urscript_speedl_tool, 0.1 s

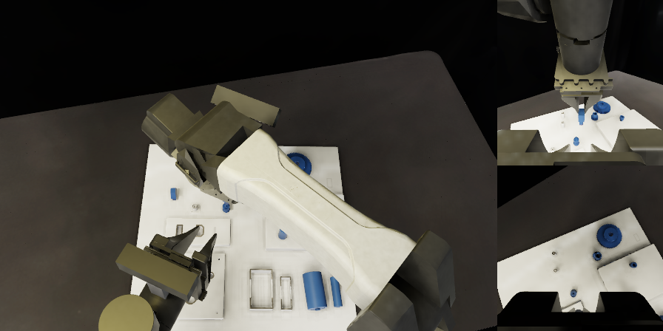R -14 622 277, 21 86 46, 91 0 -41, 9. L -52 620 195, 40 11 91, 91 -1 -40, 27. Camera 744, 2 89 46, 100 -3 0

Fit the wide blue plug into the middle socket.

speedl(in_tool([0.000, 0.000, 0.000, 0.00, 0.00, 0.00]), a=5) # right
rq_move(255) # right
speedl(in_tool([0.004, -0.001, -0.004, 0.00, 0.00, 0.00]), a=5) # left
rq_move(164) # left
